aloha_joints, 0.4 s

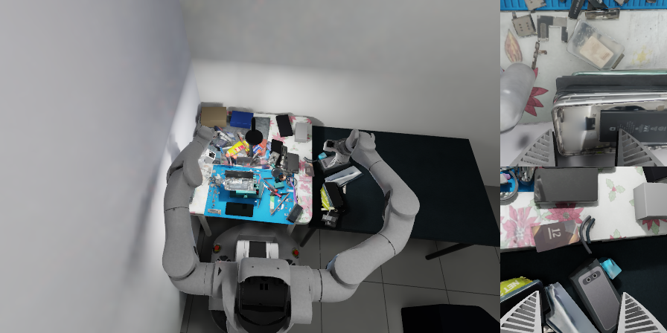R joints 19 -58 -101 -80 15 -28 56, 662 -357 157, 30 6 -95, 94 -17 29, 80. L joints -24 15 152 -44 -38 14 -66, 593 394 71, -8 38 -92, -99 5 11, 63. Camera -100 38 1399, 48 2 -87, 5 -100 1
[-0.425, 0.264, 2.657, -0.765, -0.658, 0.251, -1.148, 0.52, 0.329, -1.010, -1.758, -1.396, 0.268, -0.492, 0.982, 0.67]

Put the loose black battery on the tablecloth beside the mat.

[-0.456, 0.272, 2.659, -0.787, -0.659, 0.252, -1.163, 0.53, 0.329, -1.010, -1.758, -1.396, 0.268, -0.492, 0.982, 0.68]
